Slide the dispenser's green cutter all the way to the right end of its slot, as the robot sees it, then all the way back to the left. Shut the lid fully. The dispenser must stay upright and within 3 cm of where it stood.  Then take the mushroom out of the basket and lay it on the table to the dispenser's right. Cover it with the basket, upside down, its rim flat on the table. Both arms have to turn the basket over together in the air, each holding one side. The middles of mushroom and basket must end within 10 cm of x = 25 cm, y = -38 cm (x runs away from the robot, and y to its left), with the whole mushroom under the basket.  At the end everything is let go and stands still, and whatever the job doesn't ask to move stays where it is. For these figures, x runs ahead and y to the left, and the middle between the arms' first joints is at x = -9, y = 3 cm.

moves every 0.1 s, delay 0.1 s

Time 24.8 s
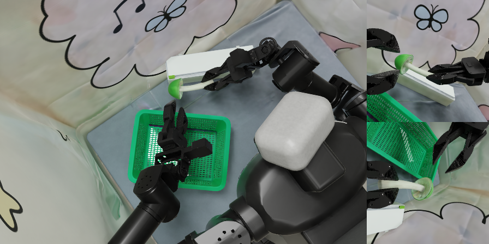C579 R521809341423560480473497596013e637792312 L497796322509542590561570462039e459730193

R559514523499523505490 L478485492511484464500
R559512523499522505490e538484432 L477487492511484464500
R561514523498522504490e532478437 L479488492511484464500
R561513524499522504490 L481488491511484464500
R560514523499522505490 L484489491510485463500
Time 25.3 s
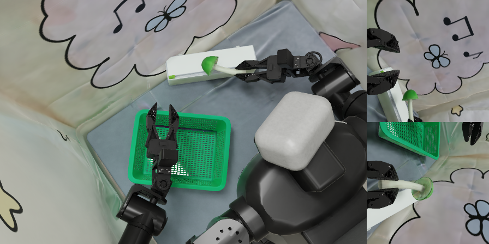C579 R550813354415551513512495599013e655786280 L486784319500515599599517497039e464731185

R560515524499523505490e511474453 L485489491510486463500
R561515524498523504490e511475463 L486489492511486464500
R561515522499522504490 L486489492511486464500
R559516523499520504490 L489491493510487465500e493514518
R558519522499519504490e503488486 L491489494510487466500e496516514
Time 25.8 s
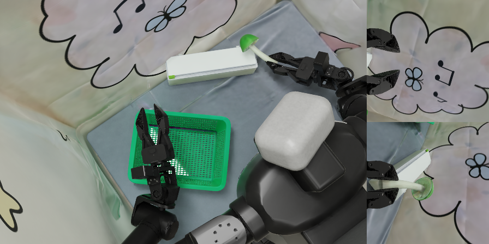C579 R579817368422542546550498587013e657777258 L475776315477501597584449521039e460734194

R554524522500513503490e515491502 L494488496508491475500
R551535517498506501490 L498493498505495484500
R549539518499503500490 L499495499503497492500
R545539519e517503527 L502498501
R538541516e519502531
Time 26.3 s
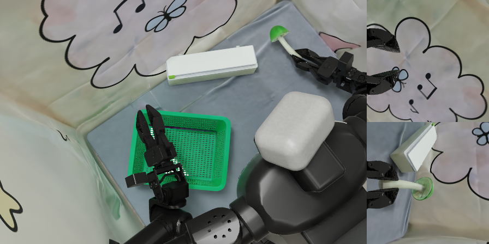C579 R605831378428538558563500578013e660776260 L472772313465501594559423523039e459739198

R530543511
R516540506
R508535505e501508522
R501526501e505503518
R500521498
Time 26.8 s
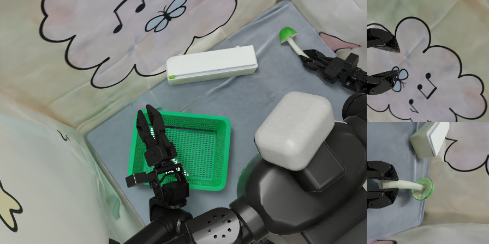C579 R616849384429538559564500577013e664779273 L473772313465501594559423523039e459739198

R499514498
R499509499
R499504498e505497504 Le502500495
R498502498e506496503 Le502500495
R499503497
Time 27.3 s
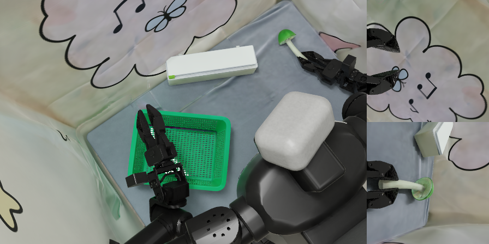C579 R616853384429538559564500577013e664780277 L472772313465501593559423523039e459739198

R499503497
R500502498
R500501498
hold
hold
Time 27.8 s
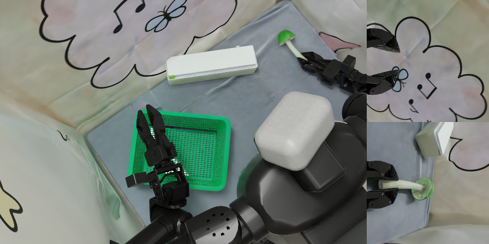C579 R616854384429539558564501577013e665780277 L473772313465501594559423523039e459739198

hold
hold
hold
R500500500499500500522
R500500500499500500522
R499499500500500500517
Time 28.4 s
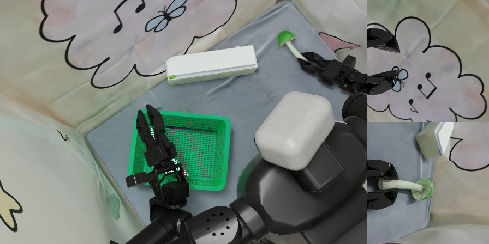C579 R616854383429539558564501577021e665779277 L473772313465501594559423523039e459739197

R499500500500500500507
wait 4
R500500500
hold
R503494498
R506489496
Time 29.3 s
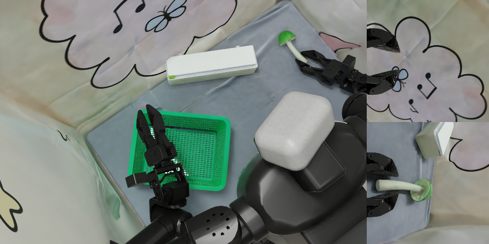C579 R616854383428539558563502577033e666779276 L473772313465501594559423523039e459739197

R512481493e517482491
R514476490e521476488
R504472484497498499500
R495468482493497499500
R477460480488494499500
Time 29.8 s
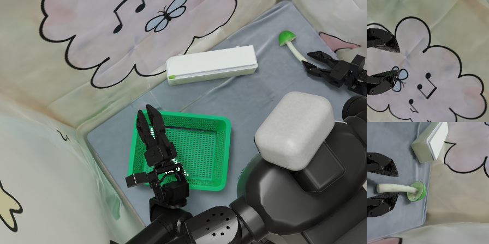C579 R618843378428542556563505578033e674769272 L473772313465501594559423523039e459739197

R463457477484492499500
R452455475483490499500
R450459474481489499500
R446467473479488499500
R444475473478488499500e503512554
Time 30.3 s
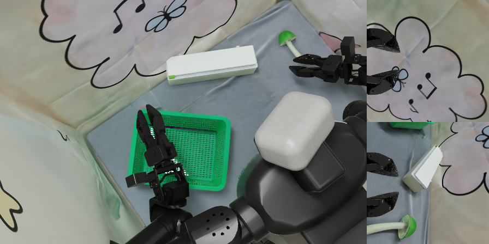C579 R598825364423558527552533579033e685755279 L473772313465501594559423523039e459739197

R440482472477487499500e490526567
R437485475476487500500
R437489474474487500500
R438492475474487500500
R438493474474487500500
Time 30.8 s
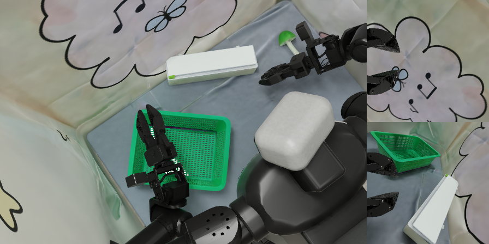C579 R567819347423561479537568563033e676765315 L473772313465501594559423523039e459739197

R439494472473487499500
R442494473474488499500
R443493475476489499500
R457495483482492499500e447502530
R471496490489495500500e466493523
